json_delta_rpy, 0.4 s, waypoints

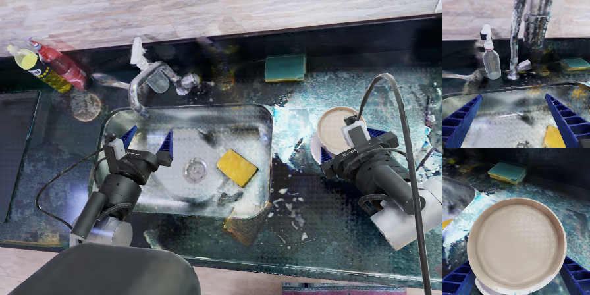R 438 -242 188, 71 38 -59, 47 -88 -1, 103. L 439 223 263, 96 -14 -26, -13 -99 3, 103. Camera 150 -200 1005, 30 29 -91, 9 -96 -27

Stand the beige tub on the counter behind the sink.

{"right": {"position": {"x": 8.9, "y": 4.7, "z": -2.3}, "rotation": {"roll": -0.3, "pitch": -0.6, "yaw": 0.6}, "grip": 0.77}}
